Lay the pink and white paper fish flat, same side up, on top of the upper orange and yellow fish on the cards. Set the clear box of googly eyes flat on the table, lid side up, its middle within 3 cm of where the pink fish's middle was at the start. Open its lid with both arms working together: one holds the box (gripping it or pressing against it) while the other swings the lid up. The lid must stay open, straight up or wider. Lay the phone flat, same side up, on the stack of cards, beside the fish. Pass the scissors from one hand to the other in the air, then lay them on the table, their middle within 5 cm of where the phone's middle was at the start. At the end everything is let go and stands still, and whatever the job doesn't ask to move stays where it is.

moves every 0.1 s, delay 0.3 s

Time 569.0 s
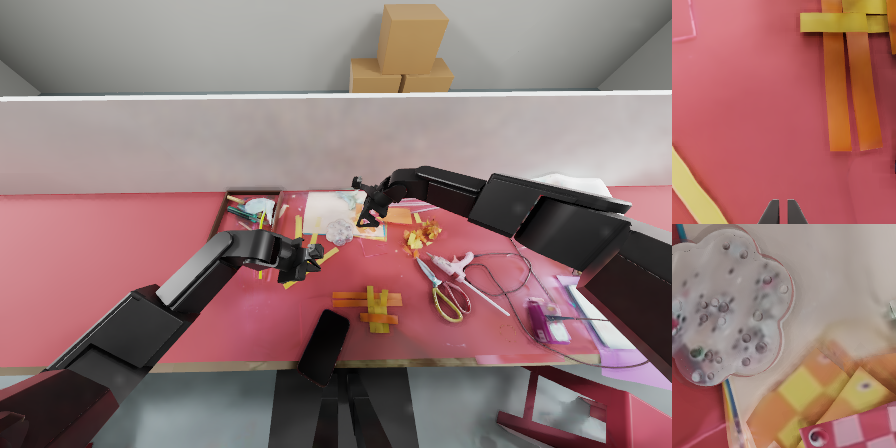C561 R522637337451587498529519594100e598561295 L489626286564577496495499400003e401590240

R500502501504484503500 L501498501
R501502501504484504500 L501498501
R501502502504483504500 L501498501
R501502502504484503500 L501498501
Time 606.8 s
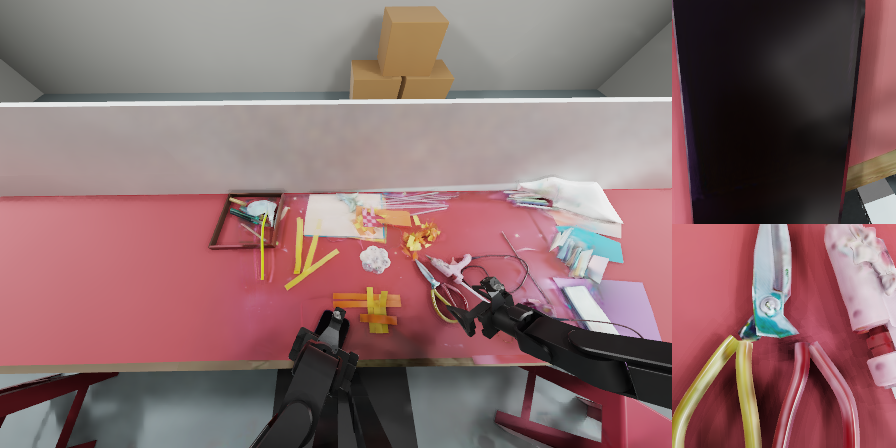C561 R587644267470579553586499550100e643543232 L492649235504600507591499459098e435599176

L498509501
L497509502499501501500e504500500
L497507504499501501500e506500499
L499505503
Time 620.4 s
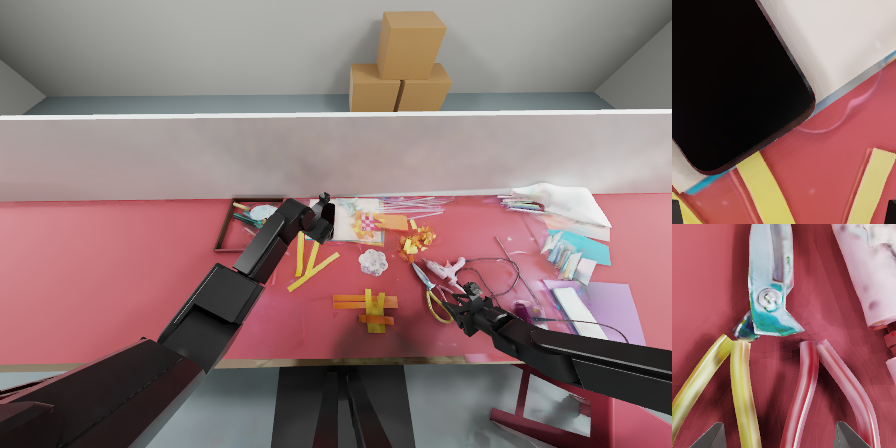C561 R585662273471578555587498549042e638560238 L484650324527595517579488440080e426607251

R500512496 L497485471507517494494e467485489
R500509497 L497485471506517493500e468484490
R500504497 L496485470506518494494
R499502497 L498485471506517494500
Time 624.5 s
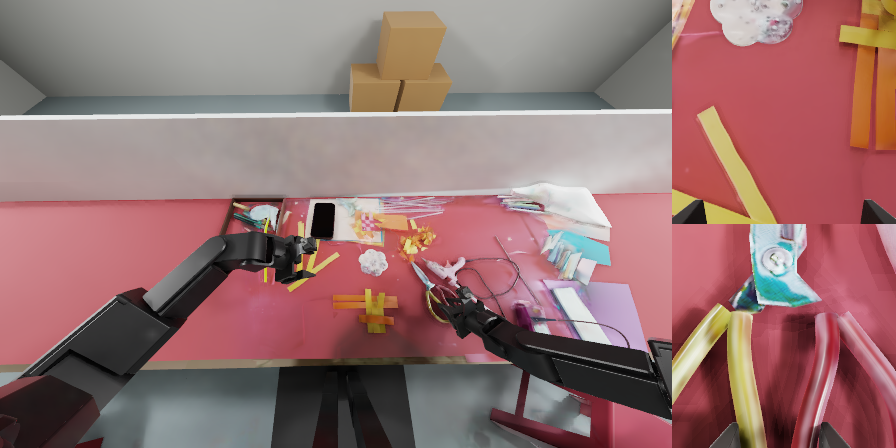C561 R582667272470578554588500548030e637564238 L483634292564577507512499401061e395592238

R466474499501487502490 L505500494500503498500
R463479501502486502490 L509501488500505497500
R470485504502488501490 L510502487500505498500
R467487502502488502490 L517502481500508496500
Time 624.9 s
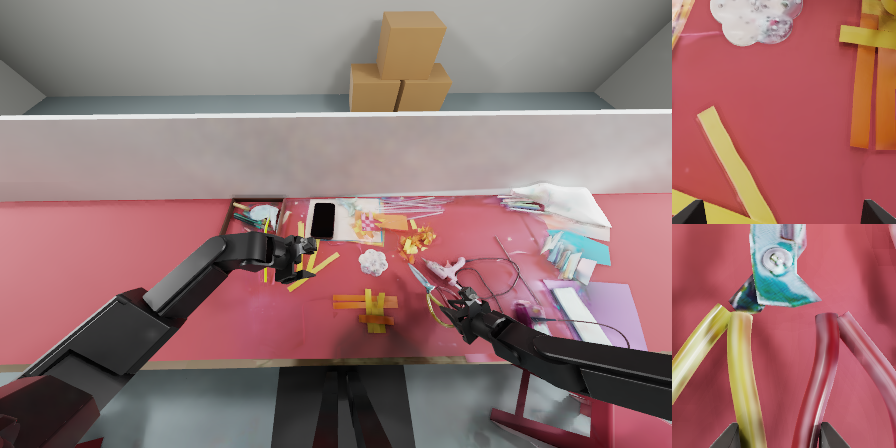C561 R578658268466580549583500556030e639558238 L483634291564577507511499401061e395592238

R460487502502487502490 L523502475500511494500
R459487502501488502490 L528503472499511493500
R458485502502487503490 L529503471498511492500
R459485502502486503490 L528503472499512492500
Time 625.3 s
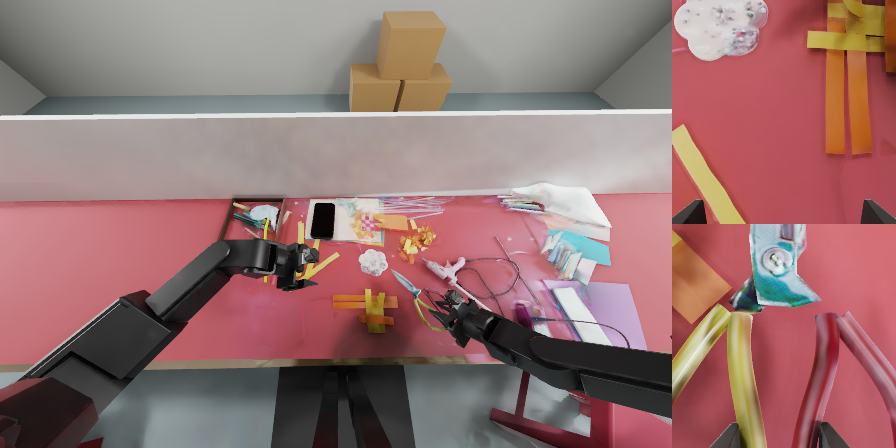C561 R567655266459581543571499570030e638560241 L486635285567575501501500400061e396593238

R462486502501487502490 L525504475499510494500
R461486503502487502490 L520502481498507495500
R459486502502486503490 L515502486499505496500
R462486502502487503490 L511503491499504498500
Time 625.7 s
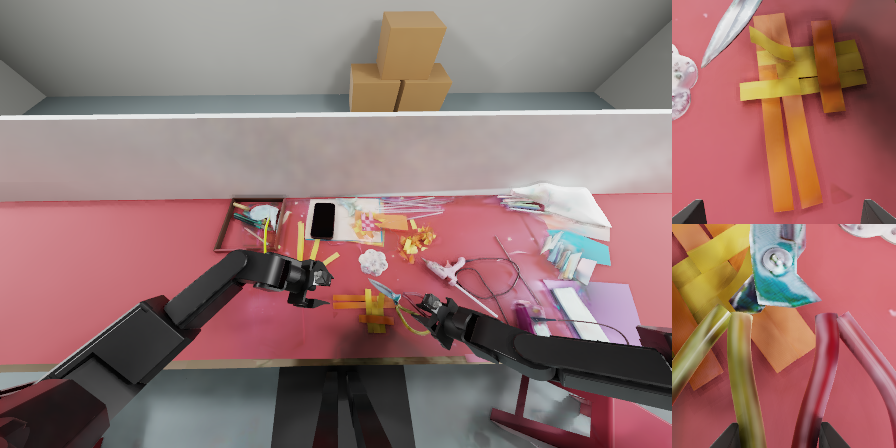C561 R553652264451581533557500582030e635565244 L496637273573568489484501401061e400596237

R467486503502489502490 L508501495
R474488503502491502490 L506500500
R476488504502493502490 L504500503
R481490504502494501490 L504500503
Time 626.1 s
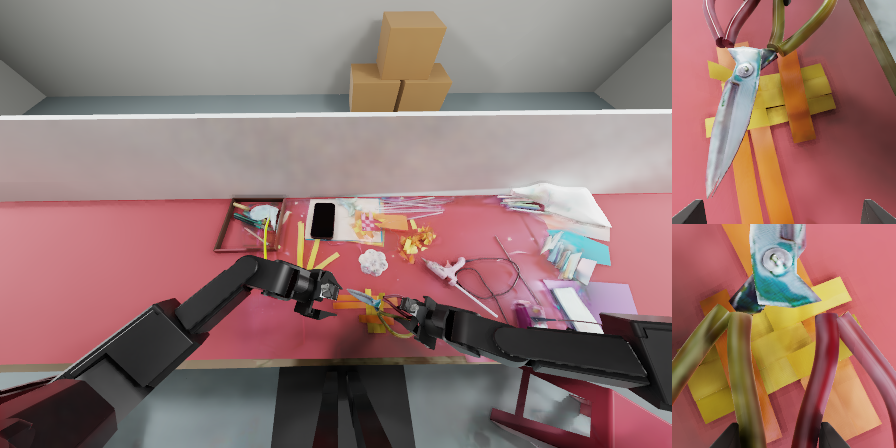C561 R539650262445581523541501591030e631570249 L500637267574565483476501403061e402598237

R483489505502494502490 L504500503
R487491505502496502490 L503499503
R489491505502497502490 L501499502
R489492504502497501490
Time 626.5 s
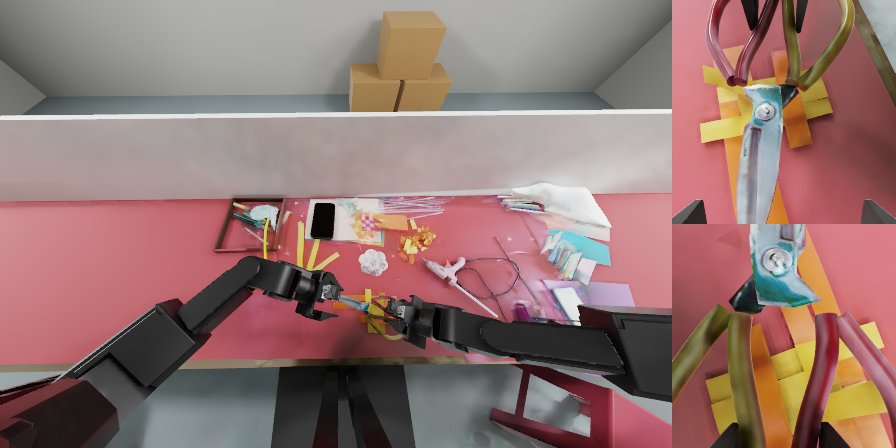C561 R531649261443580517531502595030e627574252 L501638267574565482476501403061e403598237

R489491505502496501490
R488490505502496502490 L501498501
R490491505502497501490
R493492505
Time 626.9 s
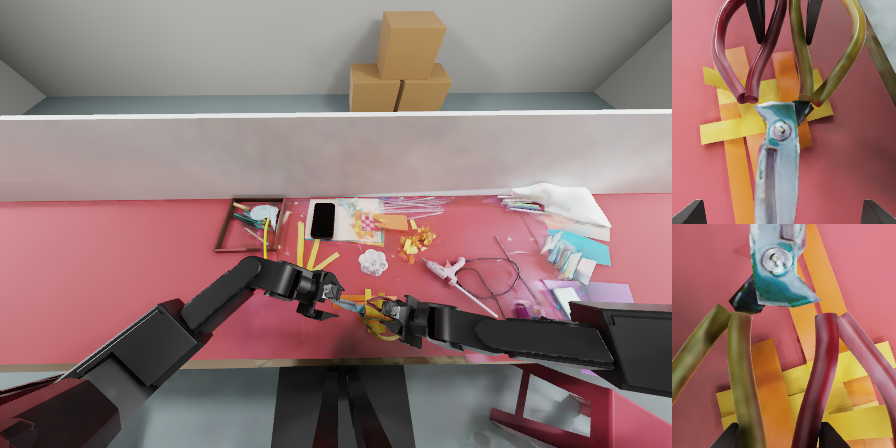C561 R529648260442580515528502596030e626575253 L501638267574565482476500403061e404599237

R494492505502499502490
R496492505
R497493505
R498493505
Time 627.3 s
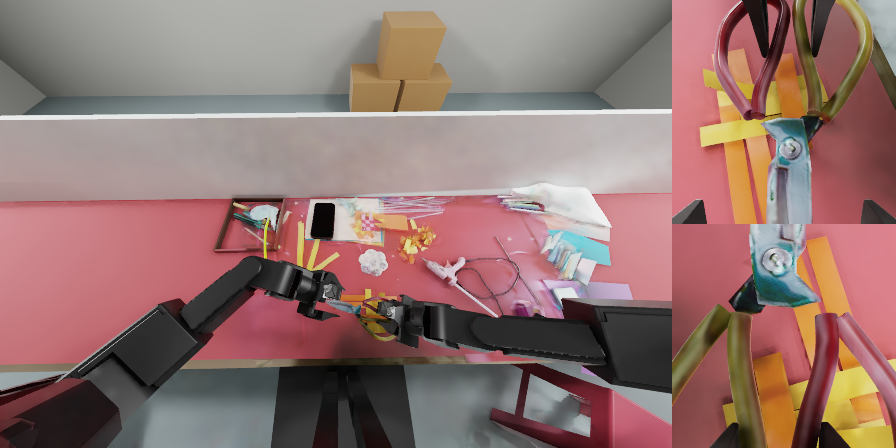C561 R527648260442580514526502597030e625576255 L502638267574564482476500403061e404599237

R498493505
R498494505
R499497503
R500498501
hold
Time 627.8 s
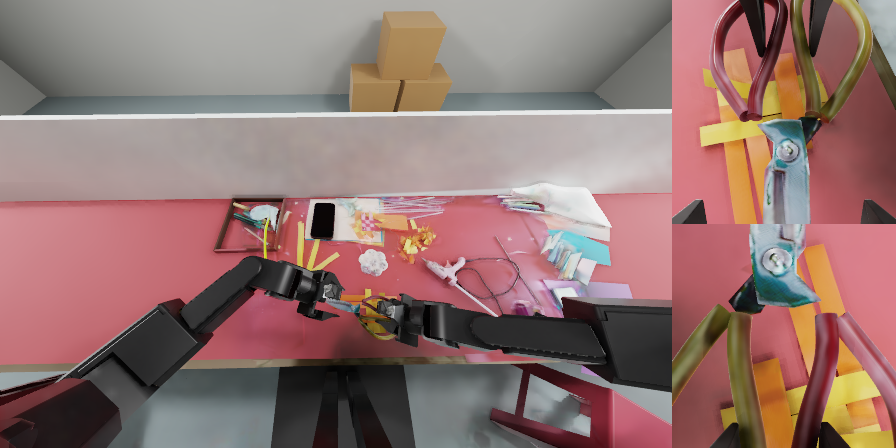C561 R526647261441580514525501597030e625576255 L502638267574564482476500403061e404599237

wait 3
L503503499
L506507498500501500500
L507511497
L506511497
L504510497499502501500
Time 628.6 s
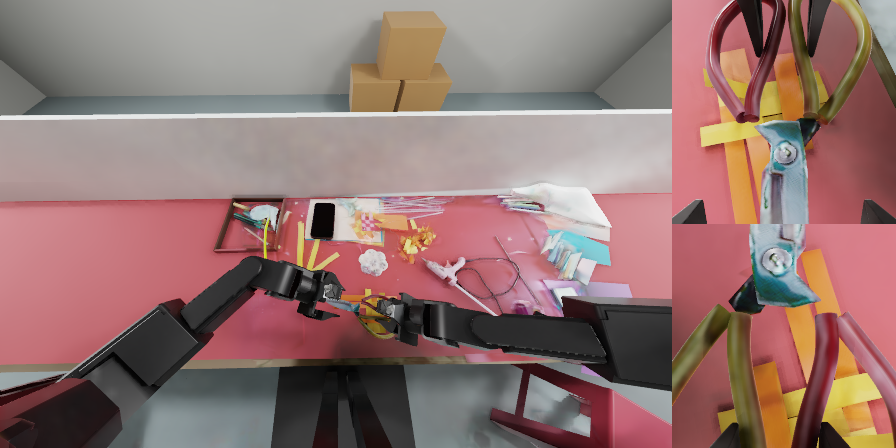C561 R526646261441580514525501597030e625576255 L502638267574564482476501403061e404599237

L503508497
L504507497
L502504500
L502506499
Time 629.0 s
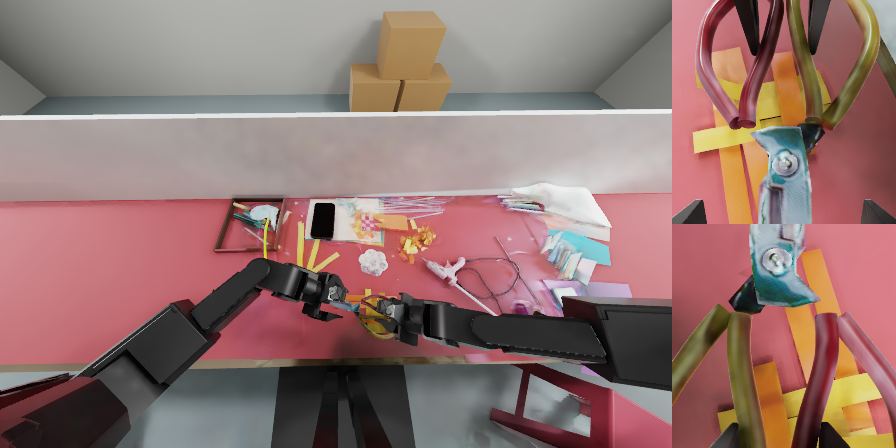C561 R526646261441580514525501597030e625576255 L504642266574564481475500403061e407601237

L501507499
L501505499
L501503499500501500460
L500501499500501500460
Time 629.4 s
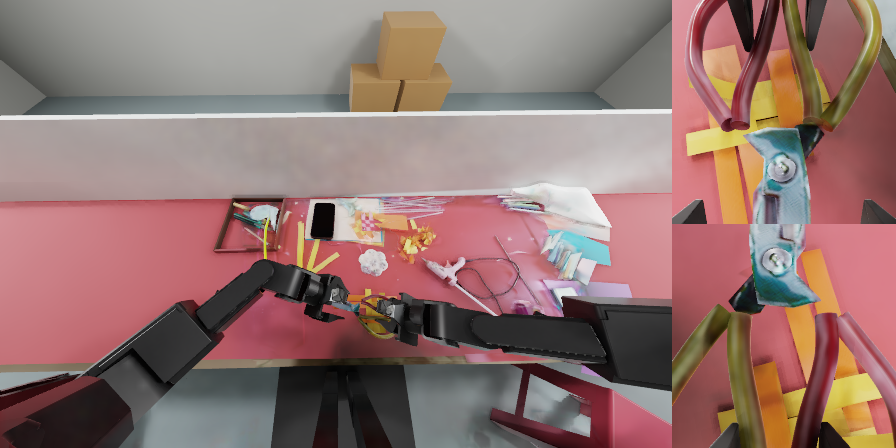C561 R526646261441580514525501597030e625576255 L505644266574564480474500403061e408601238

L500501500500500500460
L500500500500500500473
L500500500500500500476
L500500500500500500476
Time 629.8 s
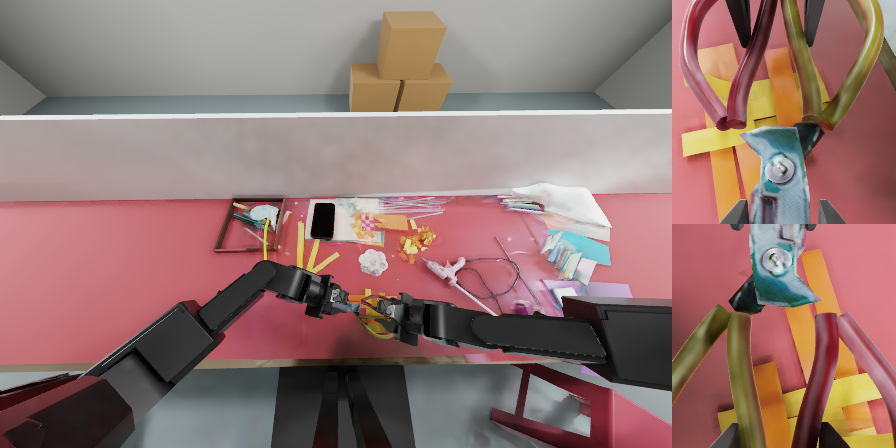C561 R526646261441580514525501597030e625576255 L505645266574564480474500403026e408602238

L500500500500500500476
hold
hold
hold
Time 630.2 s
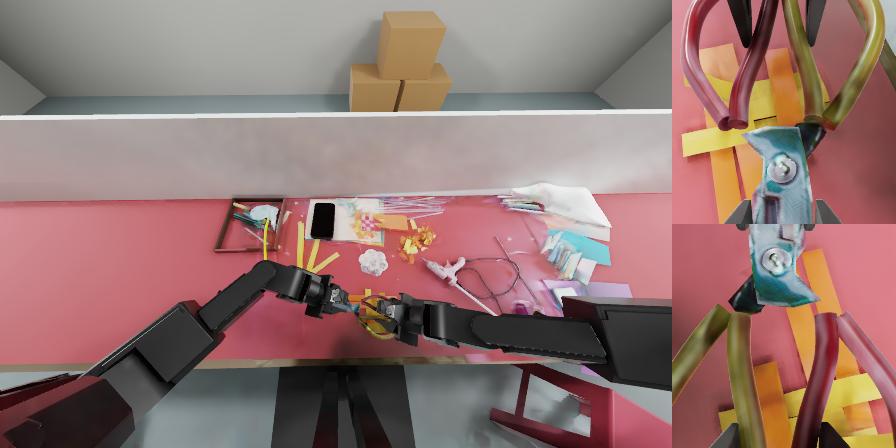C561 R526646261441580514525501597030e625576255 L505646266574564480474500403025e408602238

hold
R500499501500500500514
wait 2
R501500500500500499491 L501496501
R501500500500500499489 L501496501
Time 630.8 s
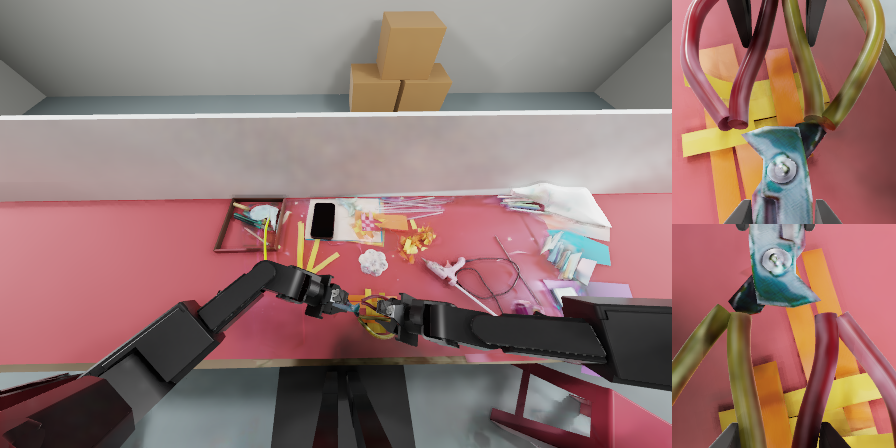C561 R526646261441579514525501597035e625576255 L505646266574564480474499403025e408602238

R500499500500500500493 L501496501
L500497501
L500497500
L500498500
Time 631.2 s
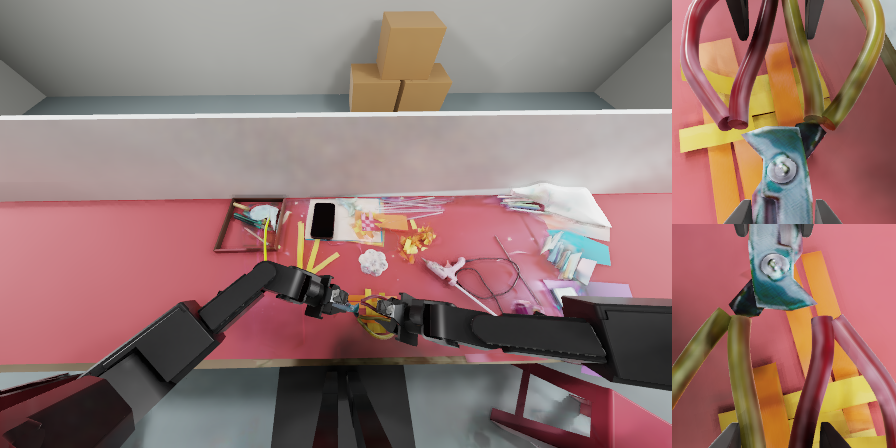C561 R526646261441579514525501597030e625576255 L505646266574565480474499403025e408602238

R500498500500500500514
R500497500500500500514
R503489500500500500509
R505482500
R519477501501503501500
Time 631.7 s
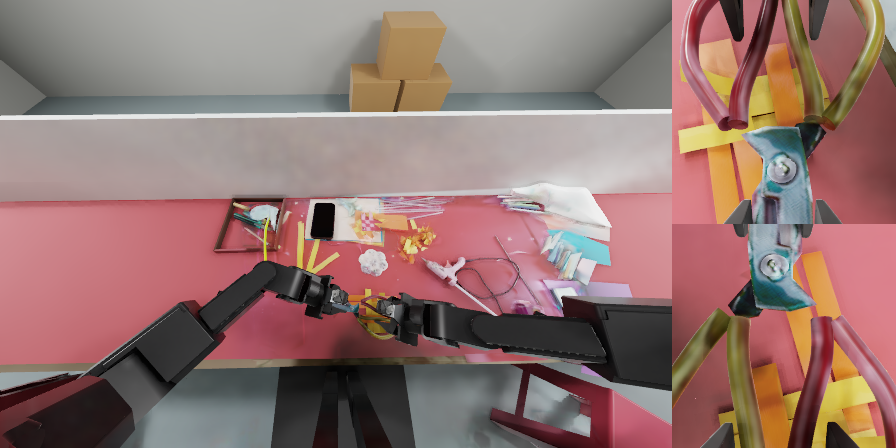C561 R526646261441579514525501597039e625575255 L505646266574564480474499403025e408602238

R532477503501505501500
R529486502500505499500
R528491500499505500500 L498500498500499500490
R529492500500506502500 L496501497500497501490
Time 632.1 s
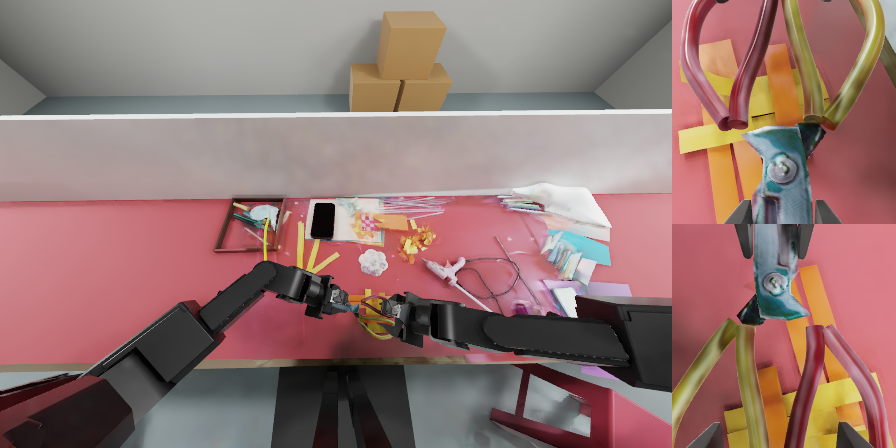C561 R528640261439578516525500597043e628571255 L505646266574564480474499403025e408602238

R543493501500508500500 L494503494500497501490
R547496499499508499500 L488505487500493500490
R543496498498507500500 L482509482500490501490
R538497499499507500500 L480508479499490502490
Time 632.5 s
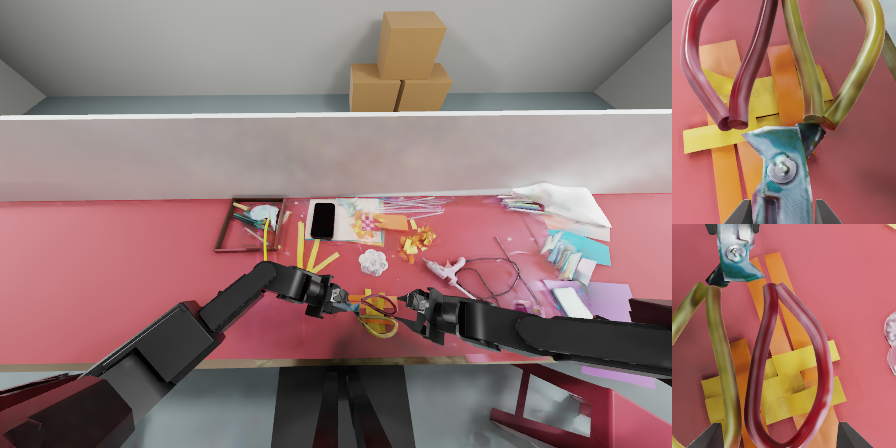C561 R539635264438575522532498595043e635560251 L505646266574564481476499403025e408601236

R533500499499506498500 L479508477500488501490
R528502497498505498500 L476508477501484500490
R519502498499503499500 L479507477499489501490
R514504497498502498500 L480508474498490502490
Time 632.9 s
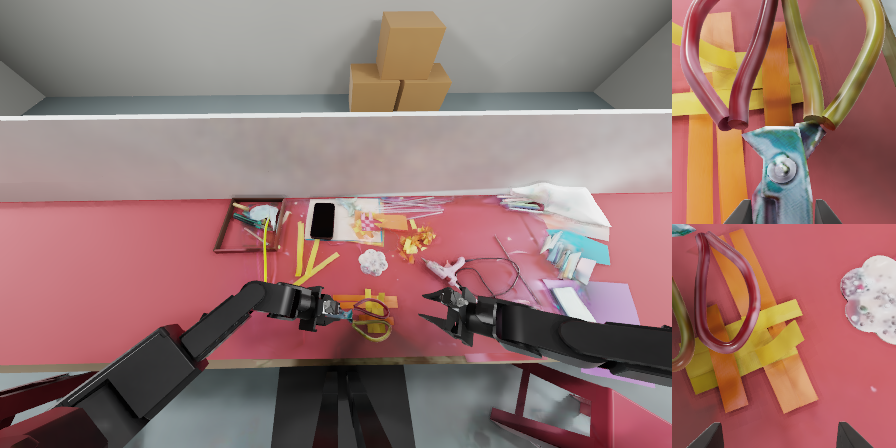C561 R552631265438573528540499592043e641548246 L500650261576564492490500401025e403599225

R508504496498501498500 L479507482501485500490
R506503497 L483505482500489500490
R506503497 L479513471497492503490
R506503497 L479513481500489501490
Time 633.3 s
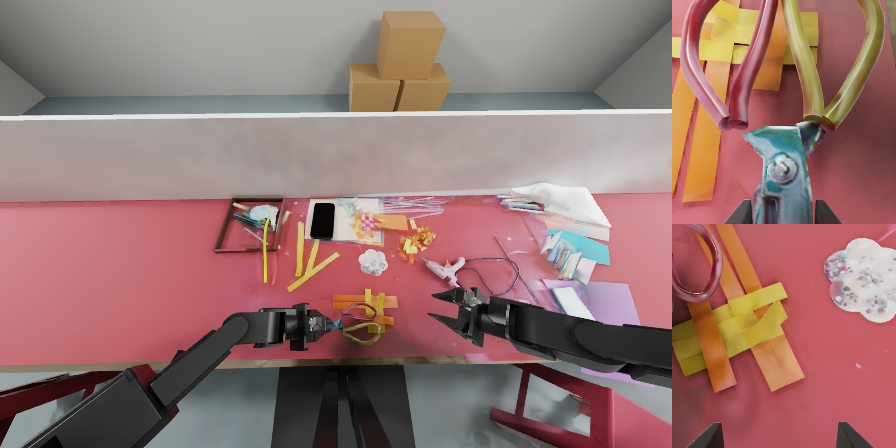C561 R557631265439573530543498590043e642544244 L493653255577564508510501401025e399594211

R506502498 L480512482499491501490
R504501499 L482518477497495503490
R502500499 L484519487499497503490
L485518490499497502490
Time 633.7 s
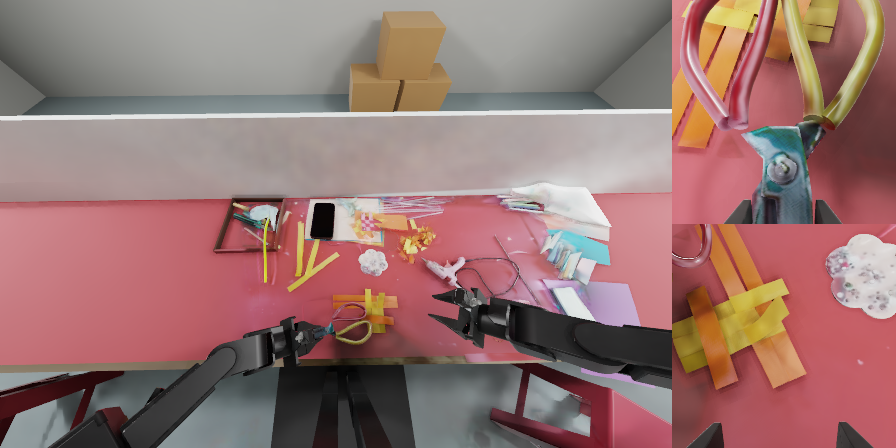C561 R557632265439574530543499590043e642544244 L487656249575562520525501403025e397590200

L488516489499498502490
L491511490
L494509492
L496508494
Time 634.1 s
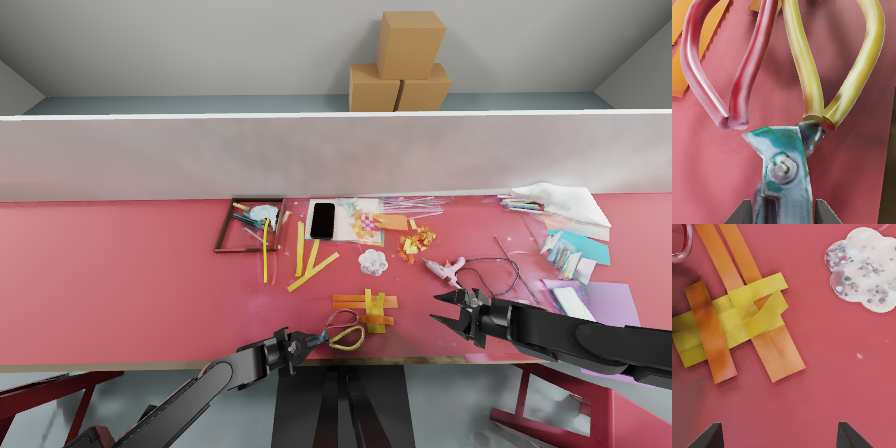C561 R558632265440574530543499590043e643543244 L483661245574563523530500405025e396588196

L496511493
L496510495
L498509496
L500508497
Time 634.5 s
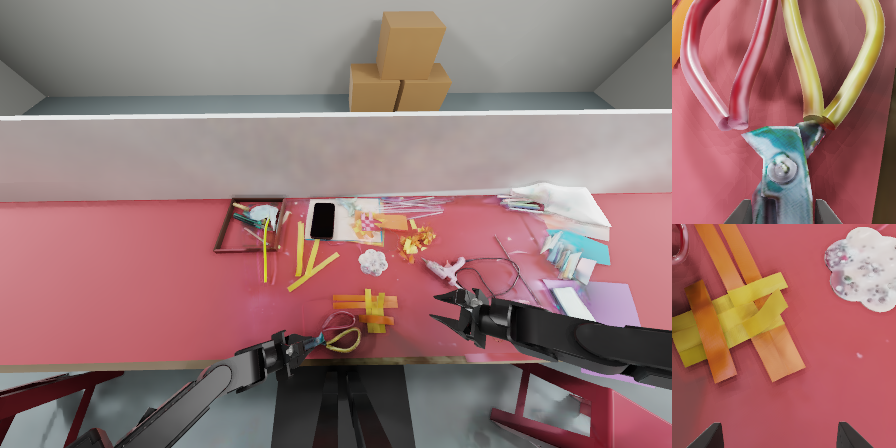C561 R558632265440574530543499590043e643543244 L481665243573564523530500405025e396587195

L501507497
L501504498
L501502500
L501502500
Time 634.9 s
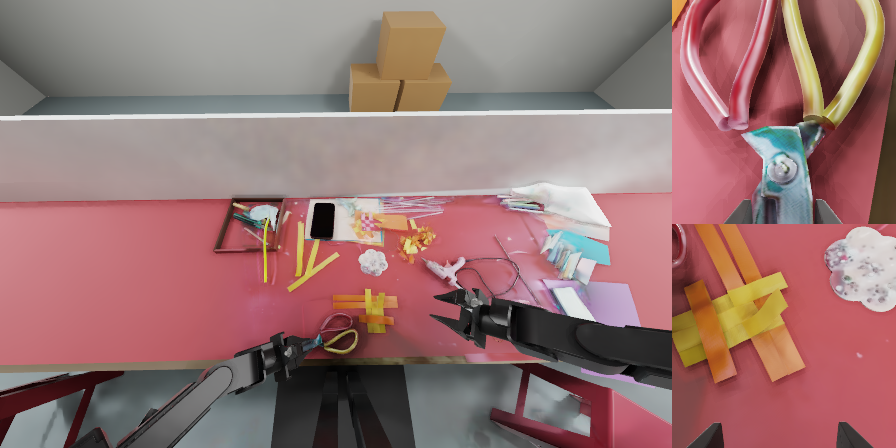C561 R558632265440574530543499590043e643543244 L480668242573565523531500405025e397588195

L501502500
L501502500
L501502500
hold
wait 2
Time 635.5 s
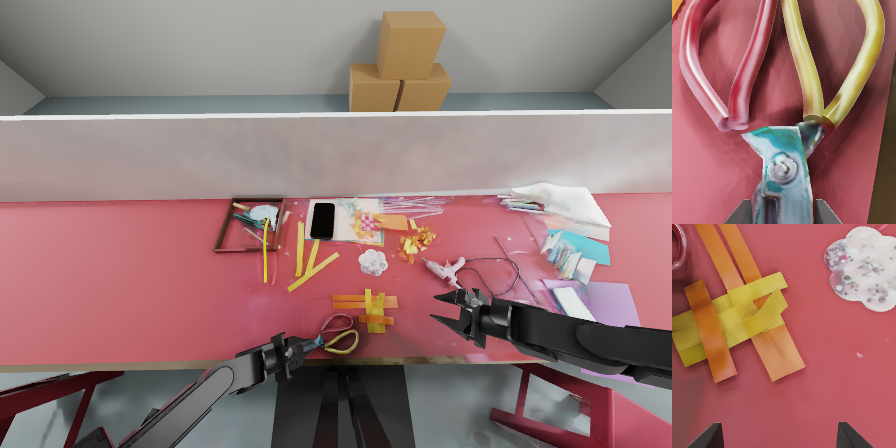C561 R558632265440574530543499590043e643543244 L480668242573564523531500405025e397588195

hold
L499501498
L499501499
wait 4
L499500499500500500531
L499500499500500500531
L498494499500500500527
L500483501501500499508
L494468499
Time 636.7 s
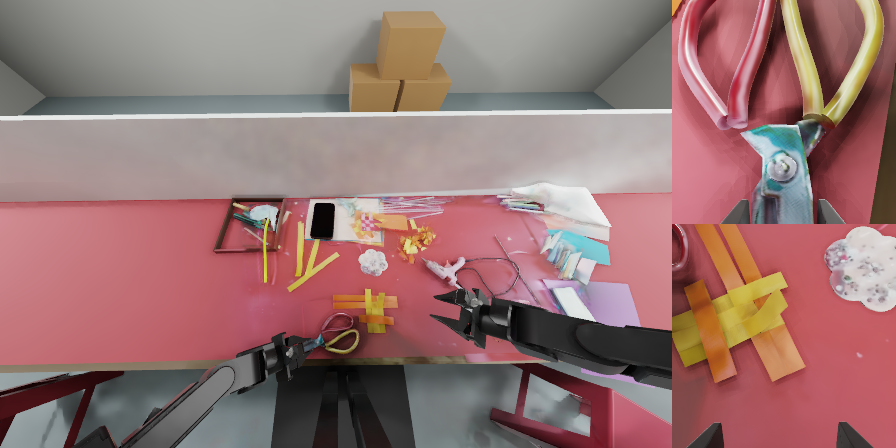C561 R558632265440574530543499590043e643543244 L480669242572565523531500405036e397588195

L489454497
L479448492
L476445493
L481453495
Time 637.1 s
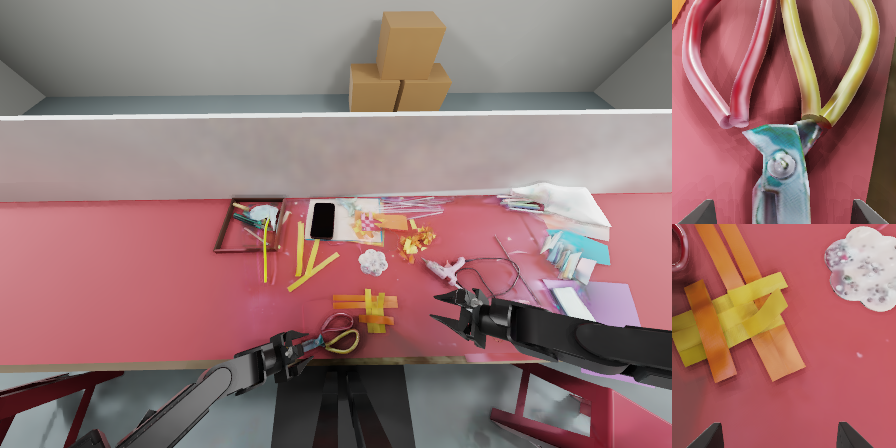C561 R558632265440574530543499590043e643543244 L478663241571566523531499405053e393584195

L487464496
L497478500
L501486500
L501491500
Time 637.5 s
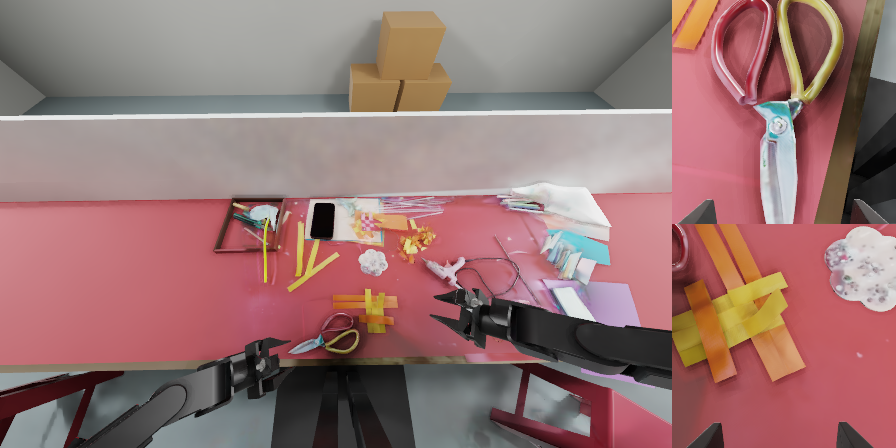C561 R558632265440574530543499590043e643543244 L470650238571566522530499405053e385572193

L501491500
L501491500
L501491500
L500493500
L500496500
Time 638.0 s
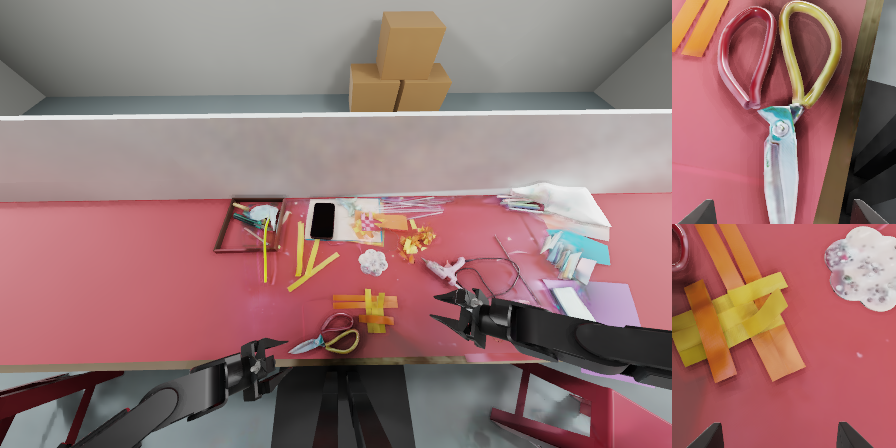C561 R558632265440574530543499590043e643543244 L469647238572566523530500405053e383570193

L500497500
L501498500
hold
hold
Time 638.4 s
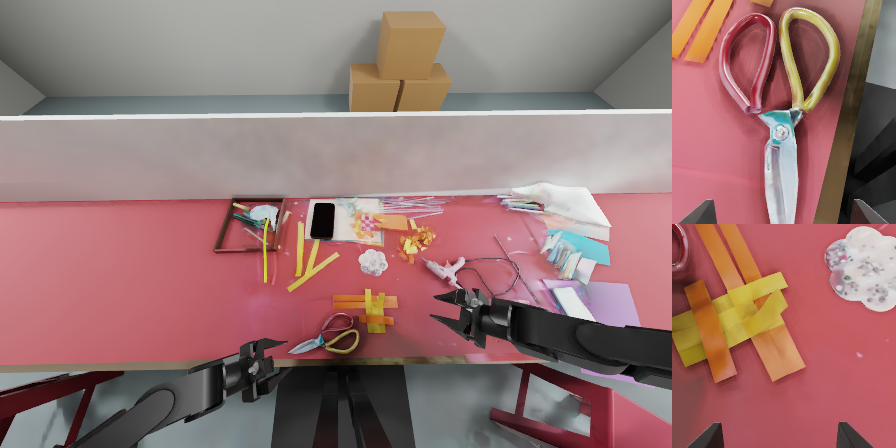C561 R558632265440574530543499590043e643543244 L469646238572565523530500405053e383569193

hold
hold
hold
hold
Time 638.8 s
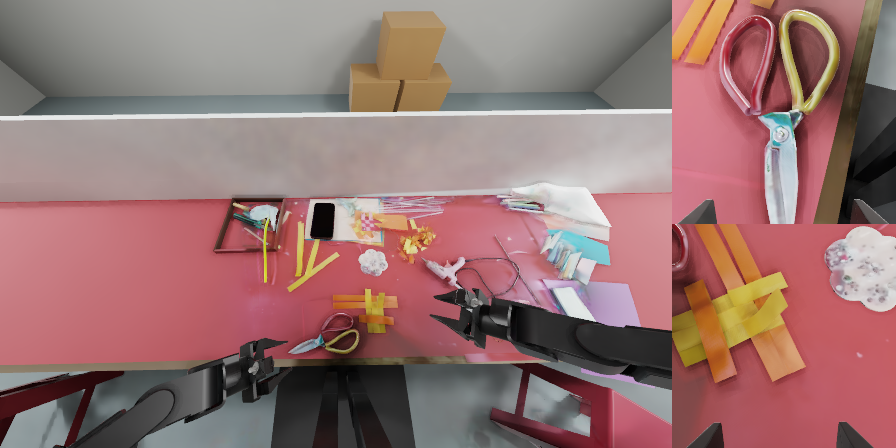C561 R558632265440574530543499590043e643543244 L469646238572565523530500405053e383569193

hold
hold
hold
hold
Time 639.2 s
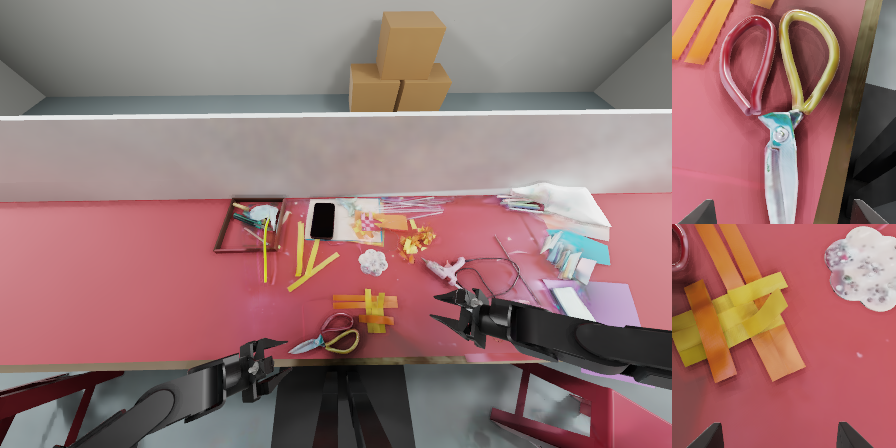C561 R558632265440574530543499590043e643543244 L469646238572565523530500405053e383569193

hold
hold
hold
hold
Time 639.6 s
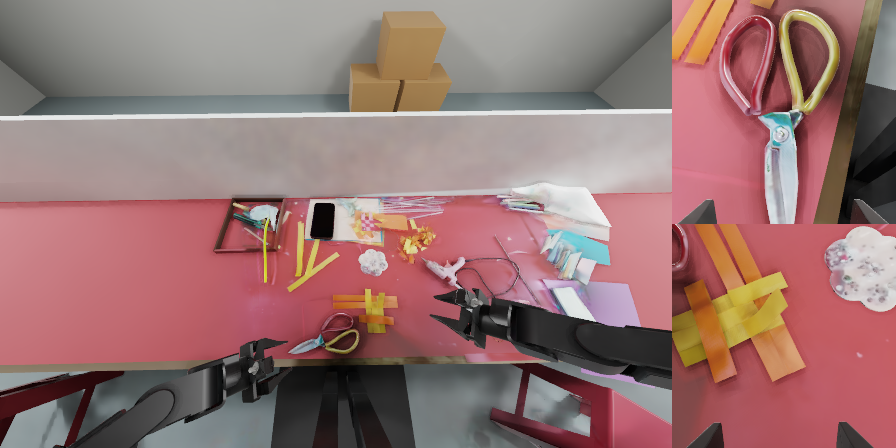C561 R558632265440574530543499590043e643543244 L469646238572565523530500405053e383569193

done
